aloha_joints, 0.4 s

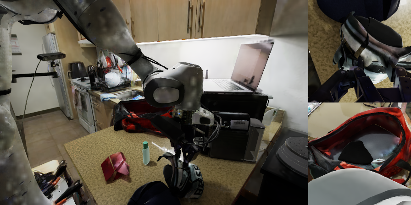R joints 6 14 -35 -131 13 140 -25, 463 -246 142, -2 2 -100, 20 98 2, 40. Camera 93 -515 530, 63 70 -33, 74 -67 -2
[0.113, 0.241, -0.603, -2.278, 0.228, 2.439, -0.443, 0.46]

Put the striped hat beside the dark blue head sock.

[0.063, 0.307, -0.561, -2.351, 0.323, 2.594, -0.565, 0.10]
